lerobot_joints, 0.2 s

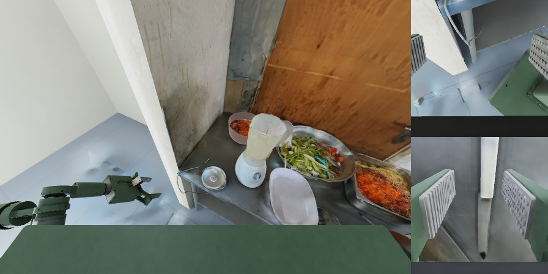R joints 102 -50 127 69 23 -103 -73, 191 -874 63, 2 -2 -100, -49 87 -2, 43. L joints -96 -36 165 -148 2 66 -36, 382 236 160, 37 -44 -82, -77 -64 0, 85. Torso joints 357. Base. Head 0 48. Camera 113 -1 804, 68 0 -74, 0 -100 0
{"right_j1.pos": 102.1, "right_j2.pos": -49.6, "right_j3.pos": 127.4, "right_j4.pos": 68.8, "right_j5.pos": 22.8, "right_j6.pos": -102.9, "right_j7.pos": -72.7, "right_grip.pos": 50, "left_j1.pos": -96.3, "left_j2.pos": -36.0, "left_j3.pos": 165.5, "left_j4.pos": -147.7, "left_j5.pos": 1.9, "left_j6.pos": 66.2, "left_j7.pos": -36.0, "left_grip.pos": 100, "t1.pos": 356.6, "forward.pos": 0.0, "left.pos": 0.0, "turn_left.pos": 0.0, "pan.pos": 0.0, "tilt.pos": 47.9}

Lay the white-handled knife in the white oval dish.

{"right_j1.pos": 97.0, "right_j2.pos": -48.5, "right_j3.pos": 123.4, "right_j4.pos": 66.6, "right_j5.pos": 29.1, "right_j6.pos": -97.4, "right_j7.pos": -68.7, "right_grip.pos": 50, "left_j1.pos": -96.3, "left_j2.pos": -36.0, "left_j3.pos": 165.5, "left_j4.pos": -147.7, "left_j5.pos": 1.9, "left_j6.pos": 66.2, "left_j7.pos": -36.0, "left_grip.pos": 100, "t1.pos": 356.6, "forward.pos": -0.1, "left.pos": 0.0, "turn_left.pos": 0.0, "pan.pos": 0.0, "tilt.pos": 47.9}
